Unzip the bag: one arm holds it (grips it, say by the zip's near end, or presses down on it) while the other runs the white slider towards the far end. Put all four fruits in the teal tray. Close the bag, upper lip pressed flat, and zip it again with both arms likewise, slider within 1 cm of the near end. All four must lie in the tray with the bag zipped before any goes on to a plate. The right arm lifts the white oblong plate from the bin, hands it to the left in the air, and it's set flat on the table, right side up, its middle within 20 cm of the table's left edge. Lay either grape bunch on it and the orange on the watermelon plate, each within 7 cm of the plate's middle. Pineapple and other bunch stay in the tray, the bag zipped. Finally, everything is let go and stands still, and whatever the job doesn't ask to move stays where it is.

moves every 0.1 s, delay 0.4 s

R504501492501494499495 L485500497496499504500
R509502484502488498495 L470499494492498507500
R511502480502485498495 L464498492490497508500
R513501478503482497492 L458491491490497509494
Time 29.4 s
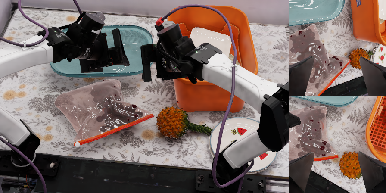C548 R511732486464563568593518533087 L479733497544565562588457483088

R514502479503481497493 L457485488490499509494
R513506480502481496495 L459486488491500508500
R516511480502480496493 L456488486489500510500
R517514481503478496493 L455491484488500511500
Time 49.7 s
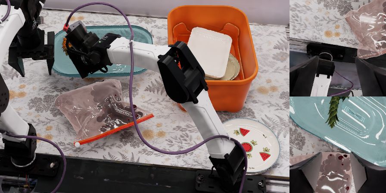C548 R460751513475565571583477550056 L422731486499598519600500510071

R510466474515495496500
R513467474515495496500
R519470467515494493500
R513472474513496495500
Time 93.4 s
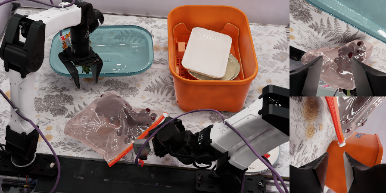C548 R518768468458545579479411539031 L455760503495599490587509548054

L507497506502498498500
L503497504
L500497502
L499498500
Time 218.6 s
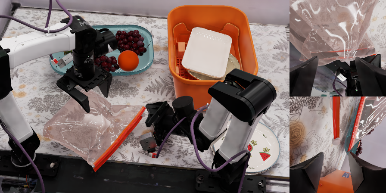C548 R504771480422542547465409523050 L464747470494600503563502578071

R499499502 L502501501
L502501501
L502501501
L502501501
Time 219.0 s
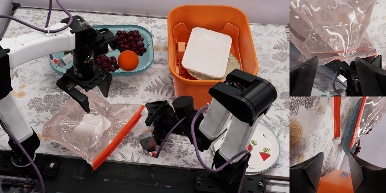C548 R504770481422541548466409522050 L464747470494600503563502578071

R501503499 L502501501
R501503499 L502501501
R501503499
R501503499
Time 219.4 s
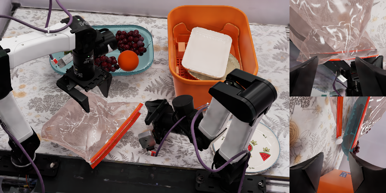C548 R503769481422540548466408521050 L464747470494600503563502578071

R501503499
R501502499
R501502499
R501502499
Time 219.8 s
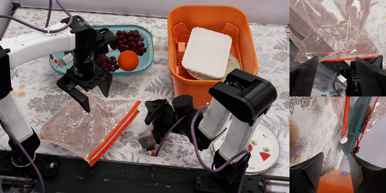C548 R503769481422540548466408522050 L464747470494600503563501578071

hold
hold
hold
hold
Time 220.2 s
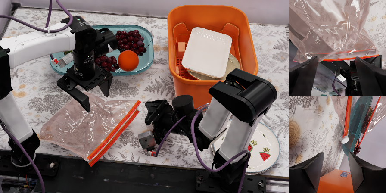C548 R503770481422541548466409522050 L464748470494600503563501578071

L492497502500503500500
L484495504500507500500
L480495506500510500500
L479495504501512499500
L485501499501510499500
L492508497501508499500
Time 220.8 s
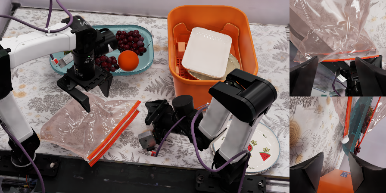C548 R503770481422541548466409522050 L463748472493600503564502577071

L499512497502505498500
L503512499502503498500
L503510500502503498500
L503504500502502498500
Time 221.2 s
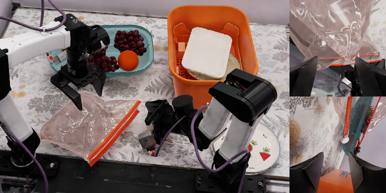C548 R503770481422541548466409522050 L458750472493600502569504572071

L503503500502502498500
L503504499502502498500
L503506498502502498500
L502508497
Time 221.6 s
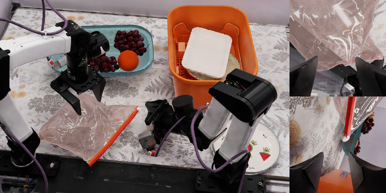C548 R503770481422541548466409522050 L458754472493600502569504572071

L501509496
L501509496
L500509496
L500508496
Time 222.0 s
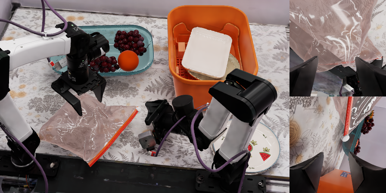C548 R503770481422541548466409522050 L458754472495600504569501572071

L500508496
L501508496
L501508496
L501508496
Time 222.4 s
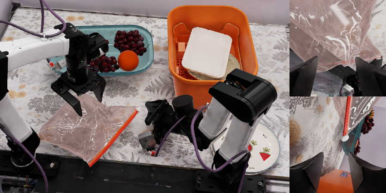C548 R503770481422541548466409522050 L458755472495600504569500572071

L501508496
L501508496
L500508496
L500508496
L501508496
L500508496
R495499497501500502492 L501508496
R491498495501499503492 L501508496
R487498493502498504485 L501508496
R485496492502498504491 L500508496
R487494493502499505493 L501508496
R488493496502500504500 L500508496
R488494499501500504500 L500508496
R490496500 L501508496
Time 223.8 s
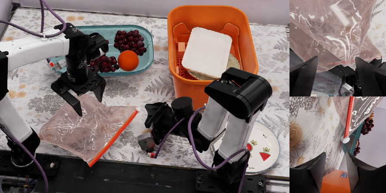C548 R502771480422540548466408520035 L458755472495600504569500572071

R489496502 L501508496
R487494504 L500508496
R486493504500500503500 L501508496
R486492504501499503500 L501508496
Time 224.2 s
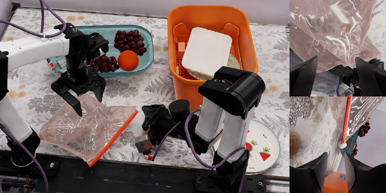C548 R500771479421538548467408519035 L458755472495600504569500572071

R487490504501499504500 L501508496
R488492503501499503500 L501508496
R488492503501499503500 L501508496
R488491503501499503500 L500508496
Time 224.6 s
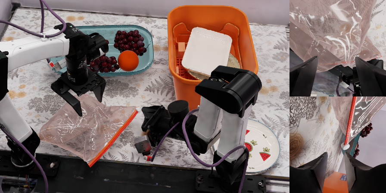C548 R499771479421538548467408520035 L458755472495600504570500572071

R490492503501499503500 L500508496
R495495501 L501508496
L501508496
L500508496
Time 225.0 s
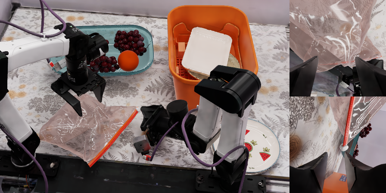C548 R498770480421537548468407519035 L458755472495600504570500572071

L500508496
L501508496
L501508496
L501508496
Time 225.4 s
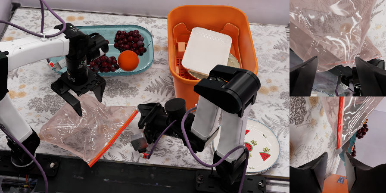C548 R497769480420536548469407518035 L458755472495600504570500572071

R499500500500500500495 L500508496
R498501501500500500495 L501508496
R498501501500500500491 L501508496
R498501502500501500494 L501508496
R499502501499501500491 L501508496
R500501501499501500491 L500508496
R501502501500501500491 L501508496
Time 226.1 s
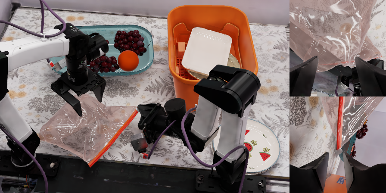C548 R496769480420536548470407518027 L458755472495600504570500572071

R501502501500500500491 L501508496
R500502500500500500492 L501507496
R500500500500500500493 L501507496
R501500500500500500494 L501507496
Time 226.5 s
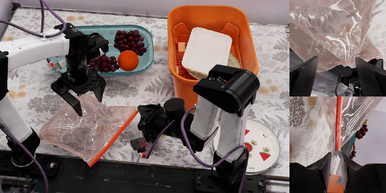C548 R496769481420536548470407519016 L458755472495600504570500572071

R500500500500500500495 L501508496
R500500500500500500495 L501507496
R501500500500500500506 L501507496
L501507496
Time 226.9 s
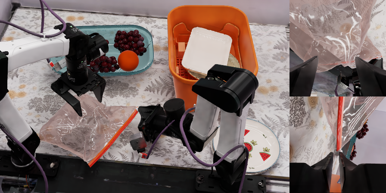C548 R496769481420536548470407519013 L458755472495600504570500572071

L501507496
L501507496
L501508496
L501507496
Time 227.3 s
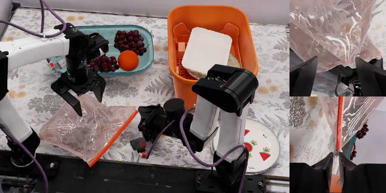C548 R496769481420536548470407519013 L458755472495600504570500572071

L501508496
L501507496
L501507496
L501507496
L501507496
L501507496
L501507496
R494500491 L501508496
R488500482 L501509496
R483500474 L501509496
R481500471 L501509496
R482499471500502501500 L501509496
R477499466 L502509497
R473498462499497502500 L503508499
R470498461499495502500 L506508501
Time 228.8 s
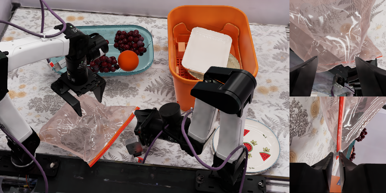C548 R493769476422536551470407519013 L458755472495600504570501572071

R466498460499494502500 L508507504503501498500
R463497461499493502500 L509507506504500498500
R462497461499493503500 L510507507504500497500
R463497462499494503500 L510507507504500497500
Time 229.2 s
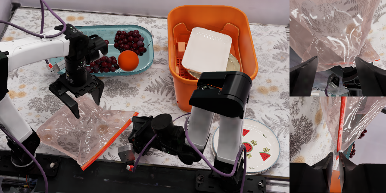C548 R491769469425535556470407520013 L456755470492600500570505571071

R463497461499494503500 L510507507504500497500
R465497463500495503500 L510507506504500497500
R469497466500497502500 L510507506504500497500
R472497470 L510507506504500497500
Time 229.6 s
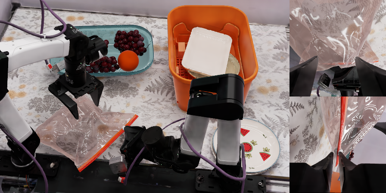C548 R483769459424534554471406518013 L456755470492600500570506571071

R474497471501501502500 L510506506504500497500
R476497472501502502500 L510507506504500497500
R478497474502502502500 L510507506504500497500
R482497478501503502500 L510507506504500498500
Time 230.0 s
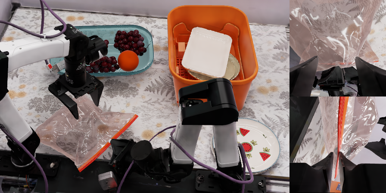C548 R474769446419533548471406516013 L456755470492600500570506571071

R485497482501503502500 L510507506503500498500
R491498489501503501500 L510507506503500498500
R493498491501503501500 L510507506503500498500
R494498492502503501500 L510507506503500498500
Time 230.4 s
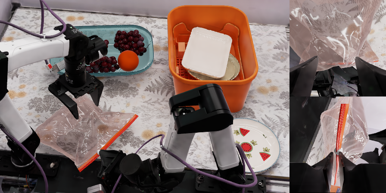C548 R467769437418531547473405515012 L456755470492600500570505571071

R493498491502503501500 L510507506503500498500
R493498490502503501500 L510507506503500498500
R493498491 L510507506503500498500
R494498491 L510507506503500498500
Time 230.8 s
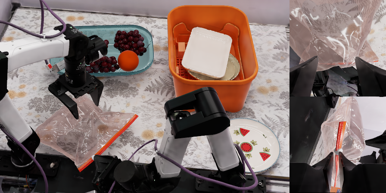C548 R464769434417531547473405515012 L456755470492600500570505571071

R494498491 L510507506503500498500
R496498494 L510507506504500498500
R497498496 L510507506503500498500
R499498498 L510507506503500498500
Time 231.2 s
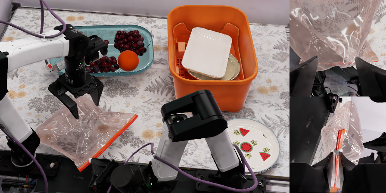C548 R462769431417530548474405515012 L456755470492600500570505571071

R499498498 L510507506503500498500
R499498498 L510507506503500498500
R499498498 L510507506503500498500
R499498498 L510507506503500498500
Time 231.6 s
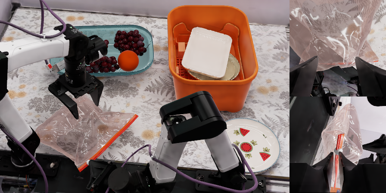C548 R461769430417530548474405515012 L456755470492600500570505571071

R500498499 L510507506503500498500
R501498500 L510507506503500498500
L510507506504500498500
L510507506504500498500
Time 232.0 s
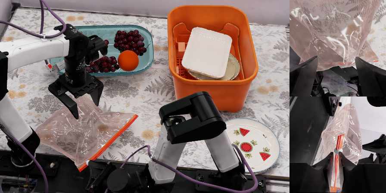C548 R461769429418530549474405515012 L456755470492600500570505571071

L510507507504500498500
L510507507504500498500
L509507507504500498500
L509507507504500498500
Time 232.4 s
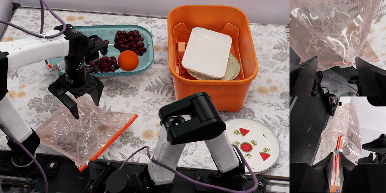C548 R461769429419530550474405514012 L456755470492600500571505571071

L509507507504500498500
L509507507504500498500
R496498497 L509507507504500498500
R492499494500501501500 L509507507504500498500
R490499491500502501500 L509507507504500498500
R488499491 L509508507504500498500
R490499493499503501500 L509508507504500498500
R491499496499503501500 L509508507504500498500
R491499496499503501500 L509507507504500498500
R490499496499503501500 L509508507504500498500
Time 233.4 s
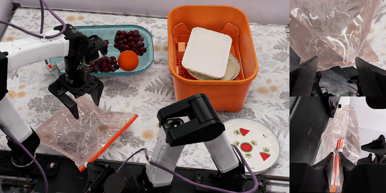C548 R459768427419529551474404514012 L456755470493600500571505571071

R491499498499503501500 L509508507504500498500
R493499500 L509507507504500498500
R494499501 L509508507504500498500
R495499500 L509508507504500498500
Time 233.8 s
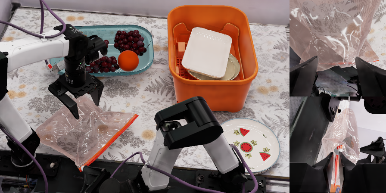C548 R457768424420529553475404514012 L456755470493600500571505571071

R495499500 L509508507504500498500
R495499500 L509507507504500498500
R496499500 L510507507504500498500
R496499500 L510508507504500498500
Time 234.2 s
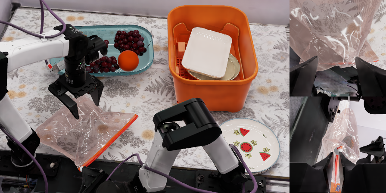C548 R457768424421529554475404515012 L456755470493600500571505571071

R497499499 L510508507504500498500
R497499499 L510508507504500498500
R497499499 L510507507504500498500
R498499499 L510507507504500498500
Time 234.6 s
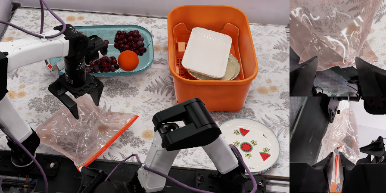C548 R456768424421529554475404515012 L456755470492600500571505571071

R498499499 L510507507504500498500
R498499499 L510507507504500498500
R498499499 L510507507504500498500
R498499499 L510507507504500498500
L510507507504500498500
L510507507504500498500
R499499500500499500517 L510507507504500498500
R499499500500500500517 L510507507504500498500
R500500500500500500514 L510507507504500498500
R507505503502501497500 L510507507504500498500
R508507504502501496500 L510507507504500498500
R508507504502501496500 L510507507504500498500
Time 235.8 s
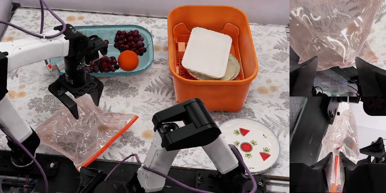C548 R454767423419527552478404517027 L456755470492600500571505571071

R508507504502501496500 L510507507504500498500
R508507504502501496500 L510507507504500498500
R508507504502501496500 L510508507504500498500
R507506503502501496500 L510507507504500498500
R505504503502501497500 L510507507504500498500
R503502502 L510507507504500498500
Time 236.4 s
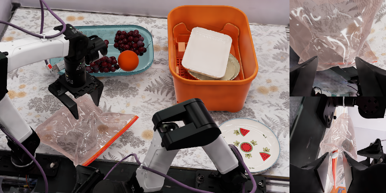C548 R454767423419527552478404517028 L456755469492600500571505571071

R502501502 L510507507504500498500
R502500501 L510507507504500498500
L510508507504500498500
L510507507504500498500
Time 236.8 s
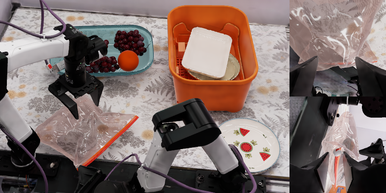C548 R455768424420529552476404516028 L456755469492600500571505571071

L510507507504500498500
L510507507504500498500
L510507507504500498500
L510508507504500498500
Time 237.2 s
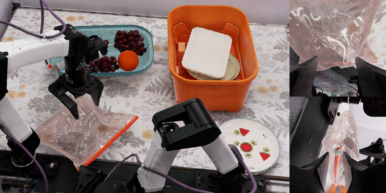C548 R456768424420529553475404515028 L456755469492600500571505571071

R508496495 L508493509504500498500
R517493490 L506478510504500498500
R524489486 L505463512504500498500
R518489486 L504466511504500498500
R521485496495502502500 L496472508504505500500
R527484508493505502500 L488482504504510502500
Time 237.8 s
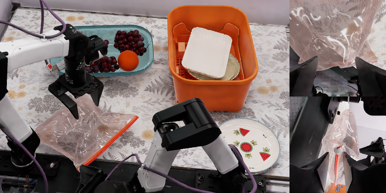C548 R458768425421529554474404514028 L456754470493600500571505571071

R535480515491506501500 L486483505505515503500
R536477518490506502500 L487480508508517501493
R536480520490506501500 L487478510509519500493
R536485522491506499500 L486479510510519500495
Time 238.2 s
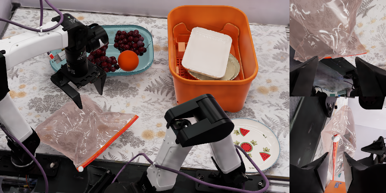C548 R466762423421529554476404517028 L458747473495600504573500568071

R528495518493505497500 L489480509509516499500
R528496518493505496500 L490481510509516499500
R529497518492504495500 L489481512510516499500
R534494522491504495500 L488480514511518499500
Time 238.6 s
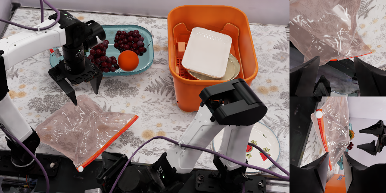C548 R475752428422530555482405526028 L455745475495599509581499558065

R526496517492503496500 L491481513510515498500
R526499517492502495500 L491480513511516498493
R527504517492502493500 L492480515511517498493
R532500521490502494500 L491479518512518497495
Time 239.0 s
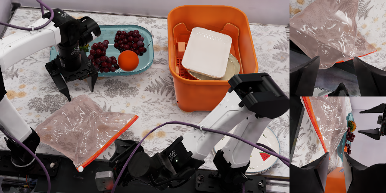C548 R483746434425532558486407533028 L451743477496599513588498547065

R525499515491502496500 L494480517512515497500
R525501515491501495500 L494480517512516497500
R524503516490501494500 L495480517513517497500
R528499522488502495500 L493479519513518497500
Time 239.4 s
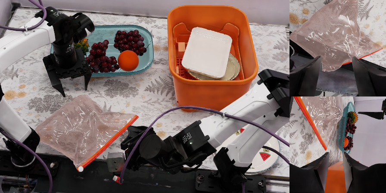C548 R492741441428535560489409540028 L448741479497598517594496534058

R521496516489501498500 L496480517512515496500
R518493514488500499500 L496480516512516496493
R516492514488499499500 L497479516512517496493
R521489521487500499500 L496478517513519496494
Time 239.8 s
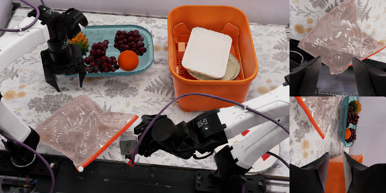C548 R504739451433540562492413548028 L444739482501597523598495520058

R515488514489499500500 L498480515512516495500
R513488512489496500500 L499479516512517495500
R512490512488495500500 L498479516512518495500
R518487519487496502500 L497478518513520495500
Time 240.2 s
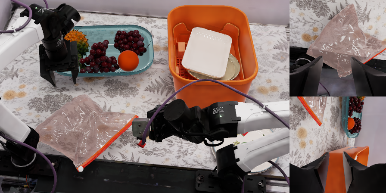C548 R514737459438545564498417556028 L440737485503596528600495507052

R511485513490495503500 L500479516512517495500
R506485510490492503500 L500478516513518495493
R504485510490490504500 L500477516513519495493
R511483518489493504500 L498476518514520495495
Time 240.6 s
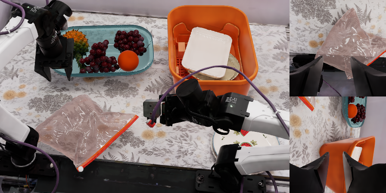C548 R522735466443551565502422563028 L437736487507595531600494496052

R505485515491493504500 L500477517513517495500
R501486513490490504505 L501476517514518495500
R501485514490489505505 L501475518514519495500
R511481522489493506500 L499473519515521495500
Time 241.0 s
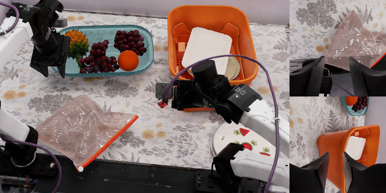C548 R533732475448556565509428569028 L434734490513593533598494481045

R506483518492493506500 L501474518515518495500
R503486517491492506500 L501474518515519495493
R504487519491493507500 L500474518516521495493
R510484525491496507500 L498473519516522495494
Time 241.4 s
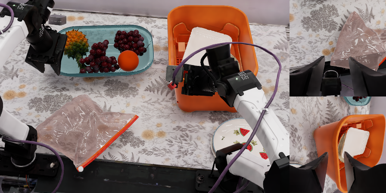C548 R539730481449561561511434575033 L431733492517592535595494470045

R514489532489499507500 L497472521517524495495
R511494533488498508500 L498471522518526496500
R507494529490498508500 L499473521516525496500
R503501531490499508500 L503478516513520496500
